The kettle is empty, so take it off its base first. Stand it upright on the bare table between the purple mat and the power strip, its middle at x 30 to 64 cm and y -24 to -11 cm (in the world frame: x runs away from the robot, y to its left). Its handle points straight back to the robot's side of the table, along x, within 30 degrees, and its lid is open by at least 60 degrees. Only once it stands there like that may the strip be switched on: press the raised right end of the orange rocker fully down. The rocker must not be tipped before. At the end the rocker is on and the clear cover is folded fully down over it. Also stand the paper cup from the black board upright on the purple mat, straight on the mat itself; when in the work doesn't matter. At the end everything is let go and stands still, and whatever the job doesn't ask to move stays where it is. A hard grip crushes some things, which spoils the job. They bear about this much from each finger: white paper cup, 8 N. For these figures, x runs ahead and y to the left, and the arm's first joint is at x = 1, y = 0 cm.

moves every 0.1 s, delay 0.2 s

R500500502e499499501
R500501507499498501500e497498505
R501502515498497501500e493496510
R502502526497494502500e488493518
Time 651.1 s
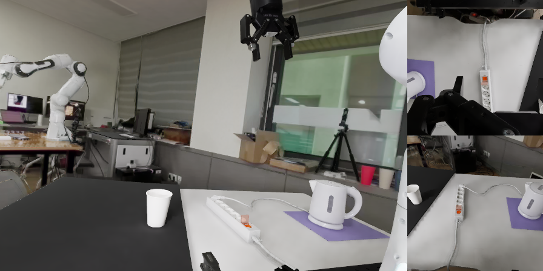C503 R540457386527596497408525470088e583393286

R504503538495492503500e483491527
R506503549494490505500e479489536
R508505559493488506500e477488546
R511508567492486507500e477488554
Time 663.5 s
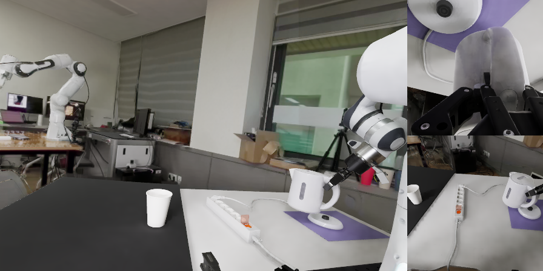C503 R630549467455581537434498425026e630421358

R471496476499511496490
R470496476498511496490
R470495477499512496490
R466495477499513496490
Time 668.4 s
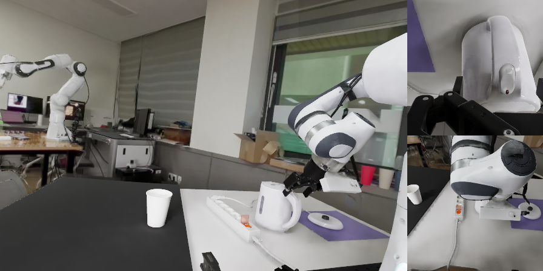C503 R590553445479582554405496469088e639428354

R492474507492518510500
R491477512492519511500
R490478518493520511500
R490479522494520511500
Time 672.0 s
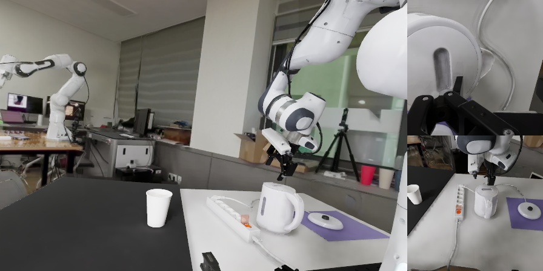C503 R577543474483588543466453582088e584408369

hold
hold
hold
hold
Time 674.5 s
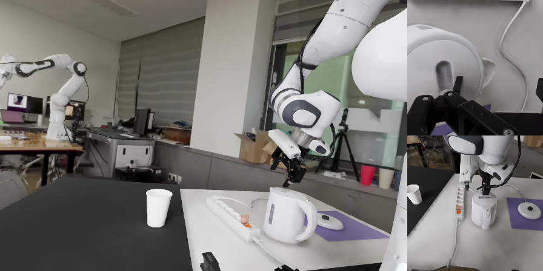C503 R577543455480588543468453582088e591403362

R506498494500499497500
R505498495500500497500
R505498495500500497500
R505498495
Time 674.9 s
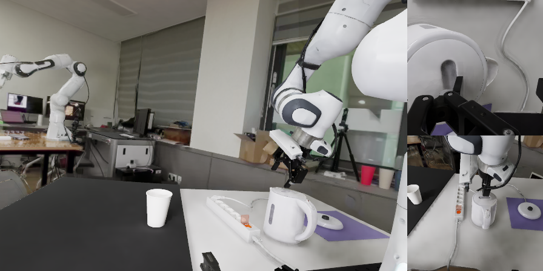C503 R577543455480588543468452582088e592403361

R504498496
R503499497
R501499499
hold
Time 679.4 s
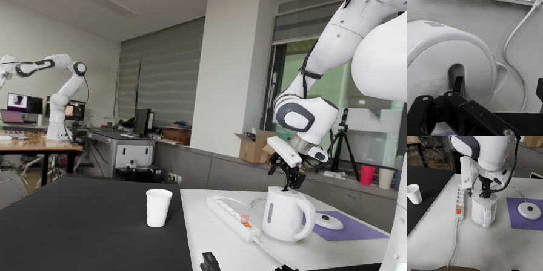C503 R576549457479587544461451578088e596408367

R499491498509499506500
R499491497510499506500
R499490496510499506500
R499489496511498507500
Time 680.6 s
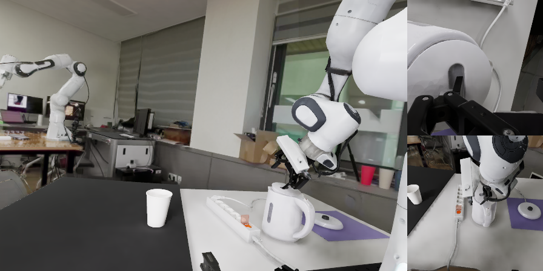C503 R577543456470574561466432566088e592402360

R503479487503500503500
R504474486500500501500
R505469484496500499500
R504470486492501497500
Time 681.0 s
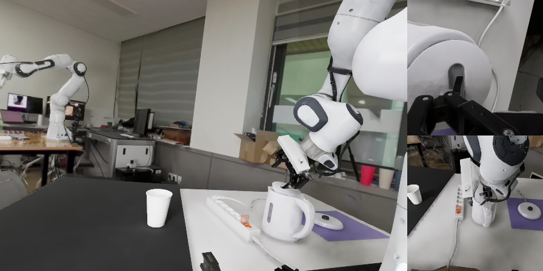C503 R577542456469573561466431564088e591401359

R503473486489502495500
R502478488487502494500
R503482489486502494500
R504487489485503493500
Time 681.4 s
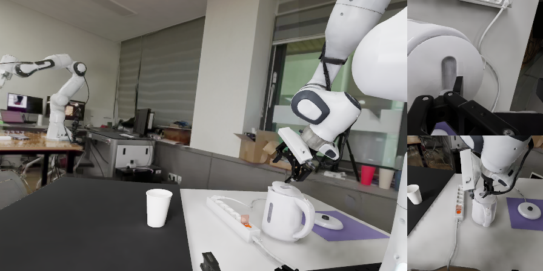C503 R577537455471578555463437568088e589399356

R505490488485504493500
R504493486484504492500
R503494485485504493500
R502495483486505493500
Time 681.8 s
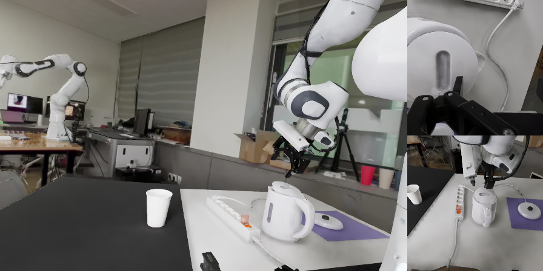C503 R577534457477587543457451576088e587398354

R500497482483505493500
R500499480479505492500
R502502480476505490500
R503503484475505489500
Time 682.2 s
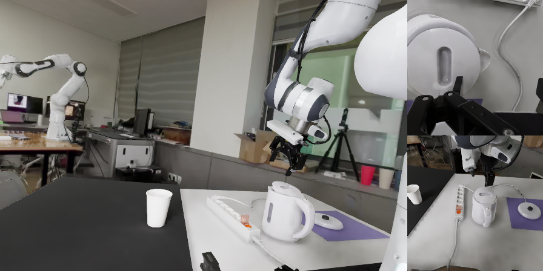C503 R577535457485594530453466582088e583398355

R505504486475505489500
R506507489475505488500
R508510490475505487500
R509511490475505487500
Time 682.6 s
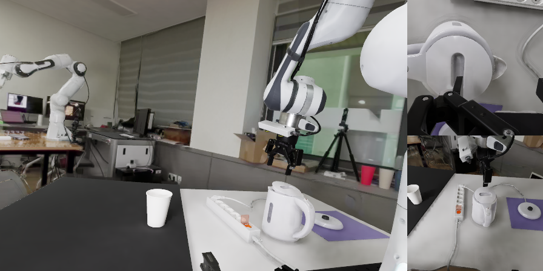C503 R576537454495600509451490586088e580400357

R510508492481505489500
R511506492482505489500
R513505490481505488500
R512502489483505489500
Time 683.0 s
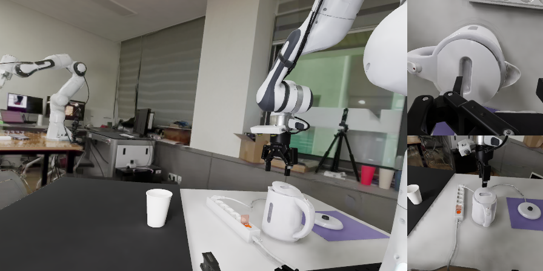C503 R576540454503600491451509587088e578404363

R511500491485505489500
R511499491486505490500
R512497491489505491500
R512495492493504493500
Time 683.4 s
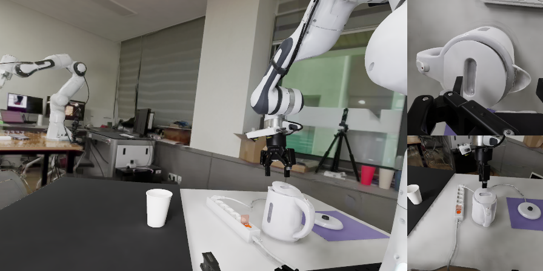C503 R576543452510597477452524584088e576409370

R512493492495504494500
R512491490496504494500
R511489489496504494500
R511489489496504494500
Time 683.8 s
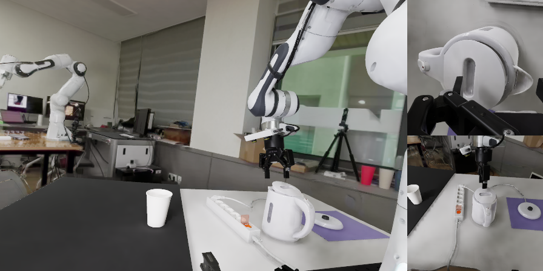C503 R576545453512596473453529583088e575411373

R508491491497504496500
R505493493499503497500
R503494495
R501496496
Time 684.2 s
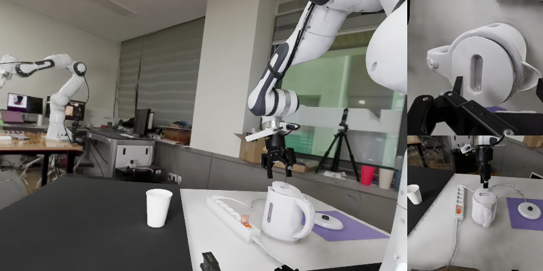C503 R579543451515594470456534583088e575412373

R500497496
R499499496
R500501496
R500501497
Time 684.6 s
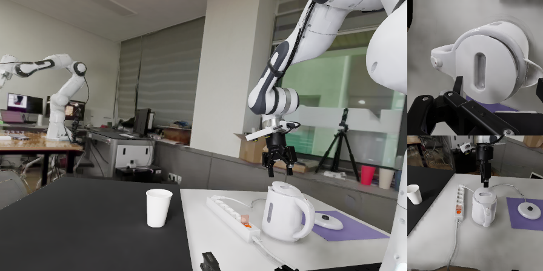C503 R579542451516594470458534584088e575411372

hold
hold
R500501502
R500501502
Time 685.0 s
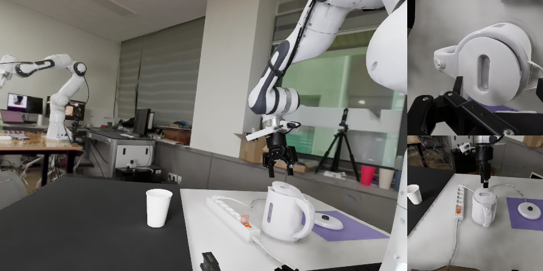C503 R579542450516594469458535584088e575410371

R499501502
R500501502
R500501502
R500501502
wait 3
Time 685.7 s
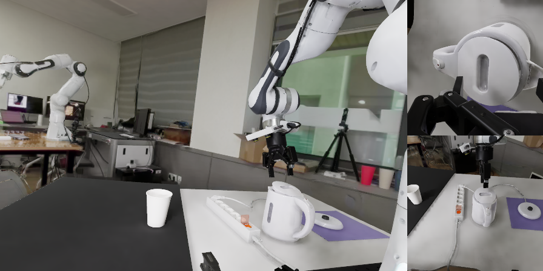C503 R579542450516594470458534584088e575410371

hold
R501508498
R503516496
R504520492
R506522491
R507517490
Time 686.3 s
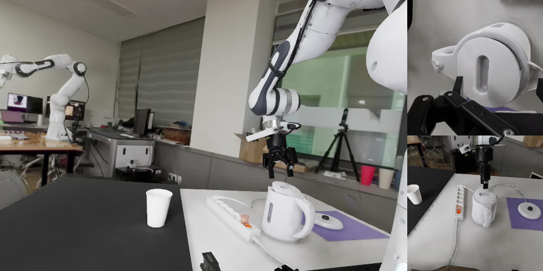C503 R579544449516594470458534584088e575410371

R508511489
R507503490
R506496490
R506486491
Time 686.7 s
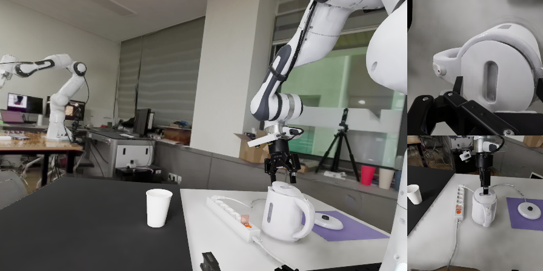C503 R581548446516594470458534584088e575410371

R505479491
R507472488502499502500
R510467483504499503500
R513464475507499505500
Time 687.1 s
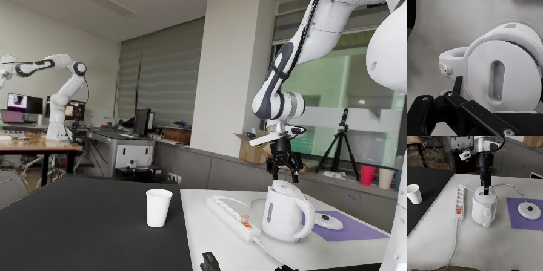C503 R582545444516594471458533584088e576408369

R516463470509499507500
R517467464509499507500
R517471460508499507500
R510477465506499506500
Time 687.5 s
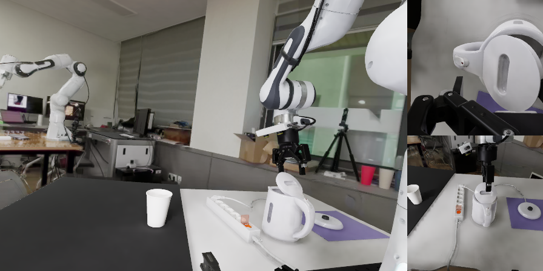C503 R586535439513597478457525587088e578400357

R503480471505499505500
R487485481503499504500
R475488488501499504500
R463494487501499503500
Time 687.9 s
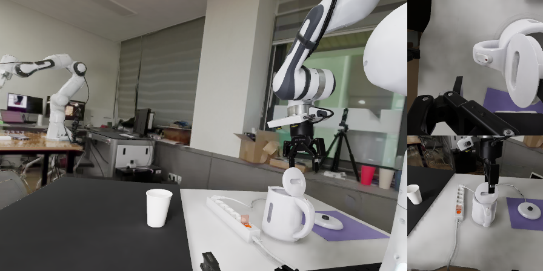C503 R589529430511598484457519588088e580394345

R455498484500499503500
R452501481
R451506482501504504500
R451511485502506506500
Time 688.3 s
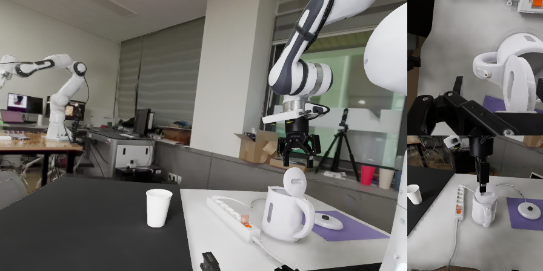C503 R579528426509598484454518587088e578392341

R452515487502508508500
R463512491502507507500
R467518495502508508500
R467525499503509509500
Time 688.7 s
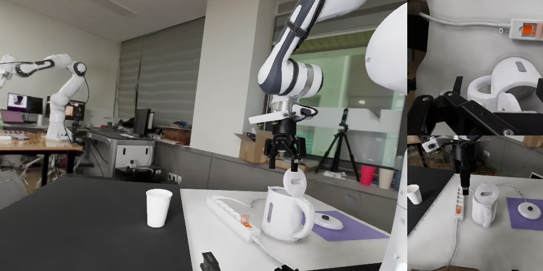C503 R566532421503599486457514589088e576392339

R465533500503510510500
R470530501501508508500
R476536501501507507500
R481541503501506507500
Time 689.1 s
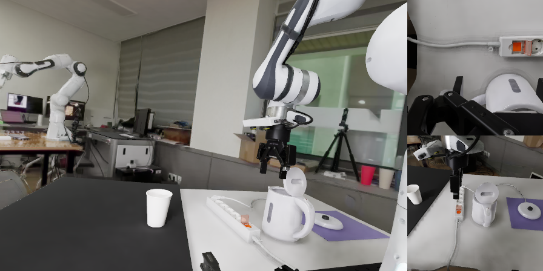C503 R559538420495599490463508593088e575392341

R483547503501506507500
R486541503500504506500
R489543504500503506500
R491541506500502506500
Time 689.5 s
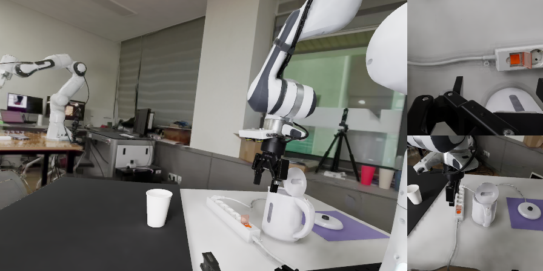C503 R554550419489599492470504595088e574396350

R492540507501502506500
R493537507500502506500
R493531508500502505500
R492526509500501505500
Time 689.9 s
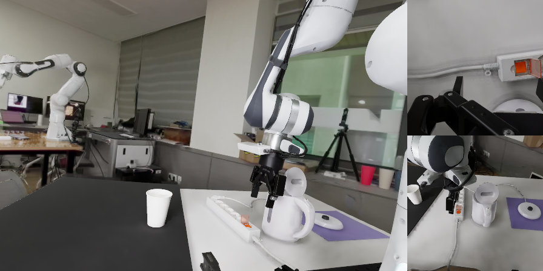C503 R553559418486599494473502596088e573400358

R492521510500501505500
R491518510500501505500
R492516510500501504500
R492516509500501504500
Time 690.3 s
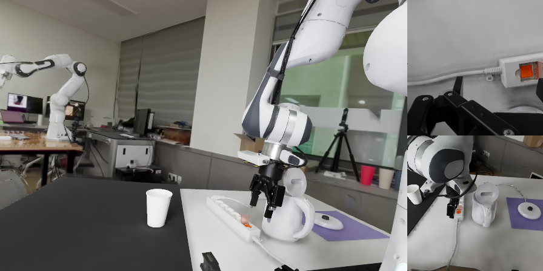C503 R552566418484599494475502597088e574404364

R492515508500501504500
R492515508500501504500
R493513508500500504500
R493510508500500504500
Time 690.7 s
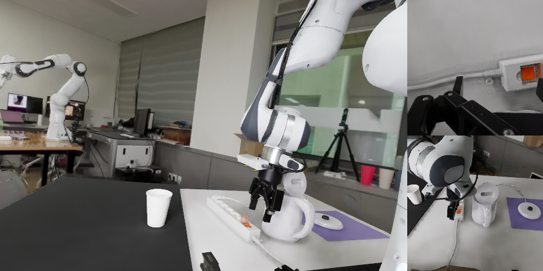C503 R552569418483598495476501597088e575407367

R493508508500500504500
R493506508500500504500
R494505508500500503500
R494504508500500503500
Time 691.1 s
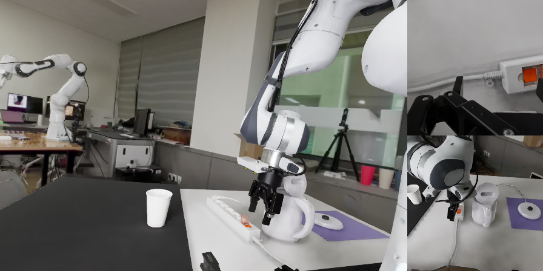C503 R552570419483598495476501597088e576408369

R494504508500500503500
R494504507
R496504504
R498503502
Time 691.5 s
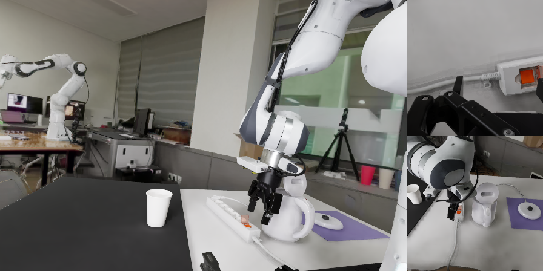C503 R551571420481598495476500597088e576408369

hold
hold
R500498499
R500498498
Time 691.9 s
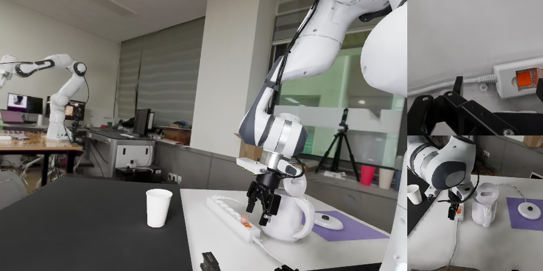C503 R550572421480598495476500597088e577410371

R500498498
R500498499
R500498499
R501498499
R501498499
R501498499
R501509499
R502517500
R502520500
R503525502
R503526505501499500500
R503526506
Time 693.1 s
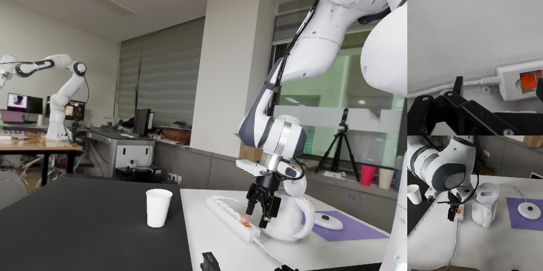C503 R550575420480598494475501597088e577412373

R503521506
R502518506
R501517506
R501514506
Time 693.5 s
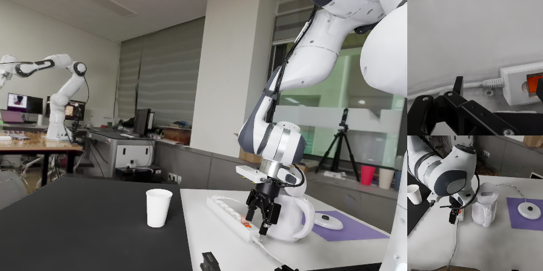C503 R551579420479598493475502597088e578415376

R502514506
R502514506
R503514506
R504515506
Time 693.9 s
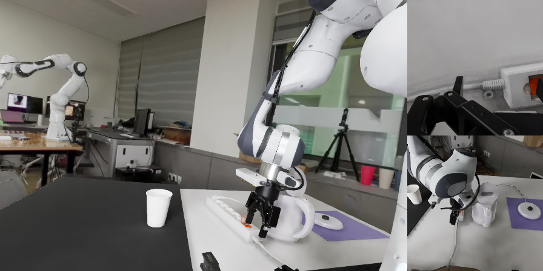C503 R551581420479598493474501597088e578417378

R504513506
R503511505
R502509505
R502508505
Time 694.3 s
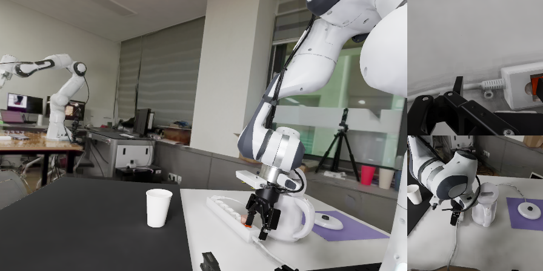C503 R551583420479598493475501597088e578418379

R502507504
R502507504
R502507503
R501505502
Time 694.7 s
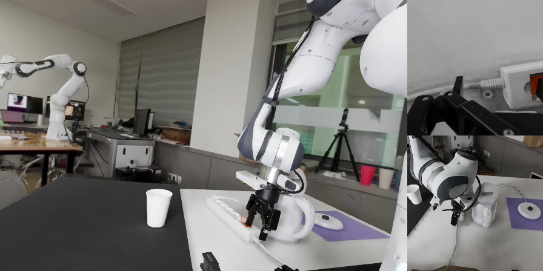C503 R552584421479598494475501597088e579419380

R500503501
R500503500
R500503500
R500503500
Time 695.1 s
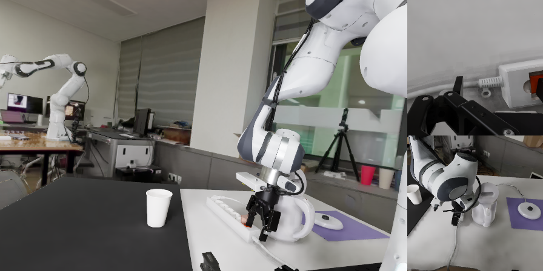C503 R552584422480598495475500597088e578419380

R500503499
R500503499
R499503499
R499503499
R499503499
R499503499
R499493500
R499484500
R498472501500498498500
R497459502501496497500
R498460503501493494500
R498464502501491493500
R499472500500491492500
R500478497500493492500
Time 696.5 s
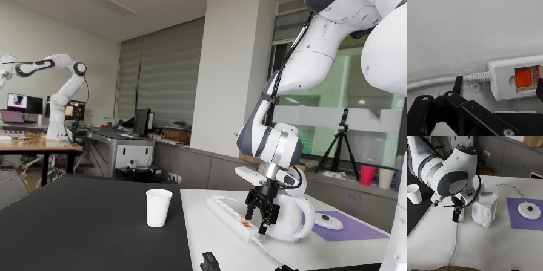C503 R552579426483598497469497595088e575416377

R501482497500493492500
R501484499500493492500
R501485498499495494500
R500485497499498496500
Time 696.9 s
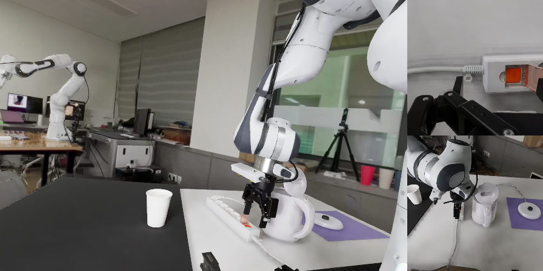C503 R552577427490599498460497592088e569414374

R499485496498500497500
R499485495498501498500
R499485495498502498500
R498485495498502499500
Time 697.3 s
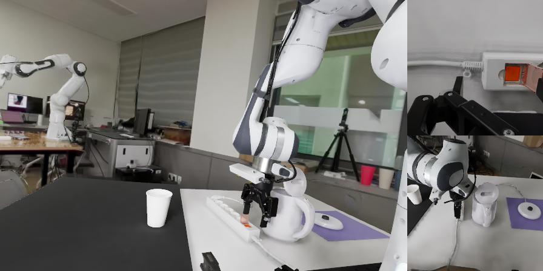C503 R552577428492600499457498590088e567414374

R498486495
R499490495
R501494494
R502499495
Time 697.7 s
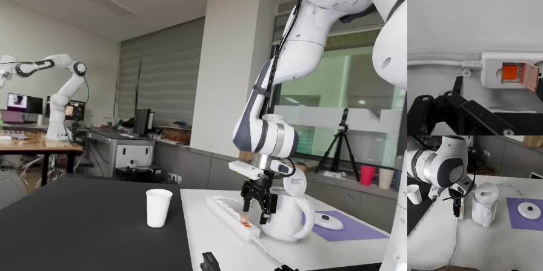C503 R551574428493600498458499591088e566412372

R501501497
R501502499
R500502501
R500502502
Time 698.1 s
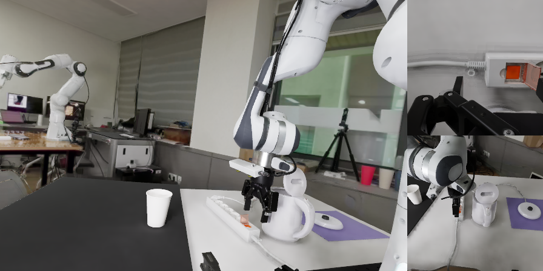C503 R552572426494600497459500591088e566411370

R500502502
R500502502
R500502502
R500502502
R500502502
R500502502
R495506512502499496500
R491510522503499493500
R491519520503499493500
R491528513502499495500
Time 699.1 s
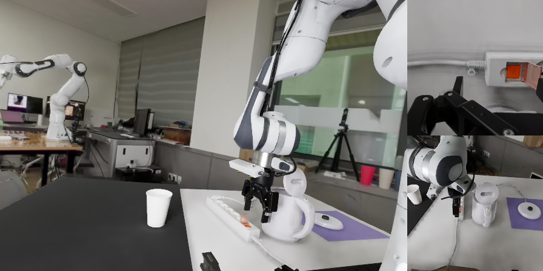C503 R552573427495600497458500591088e565411370

R499525500
R508519492
R512512489
R511507486
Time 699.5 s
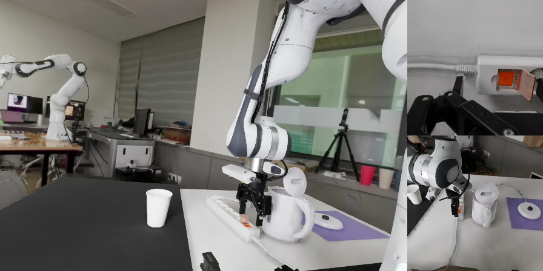C503 R550578429500600499457501590088e559415373

R508503489
R507504489
R507505489
R505504491
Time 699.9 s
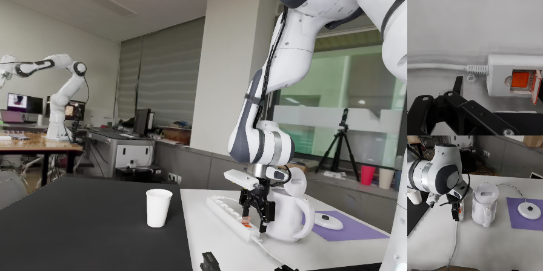C503 R552581426501600499457502590088e559417374

R504506492
R503507493
R502508494
R501509496
